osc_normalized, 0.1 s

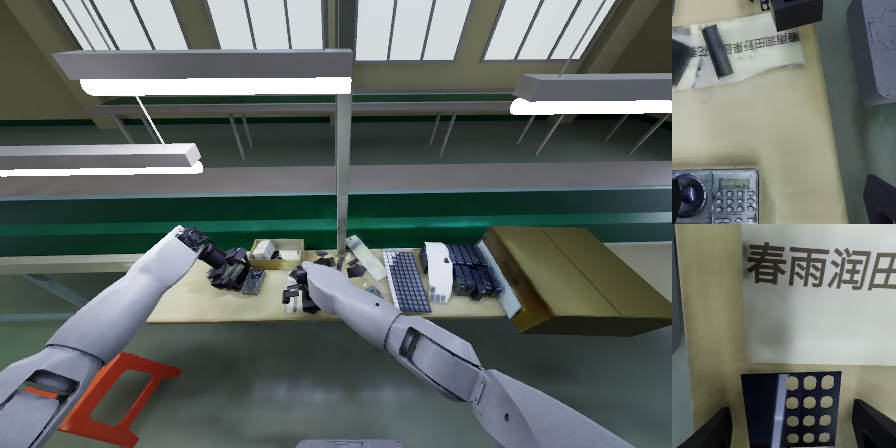R 553 155 12, -1 0 -100, 99 15 -1, 60. L 573 385 184, -7 -53 -85, -99 13 0, 89. Base. Camera 157 62 834, 72 0 -69, 0 -100 0

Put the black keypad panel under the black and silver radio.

[0.002, 0.000, 0.014, -0.001, 0.003, -0.006, -0.36, 0.000, 0.000, 0.000, 0.000, 0.000, 0.000, -0.98, 0.000, 0.000, 0.000]
